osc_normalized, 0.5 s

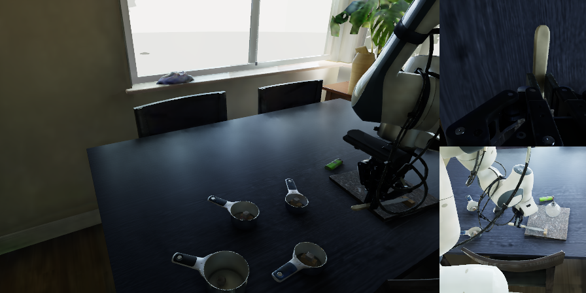R 487 -74 55, 2 13 -99, 99 -15 0, 13. Camera 186 513 483, 79 -42 -45, -47 -88 0

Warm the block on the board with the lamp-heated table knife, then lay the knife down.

[0.131, -0.360, 0.006, -0.125, 0.009, 0.003, 1.00]
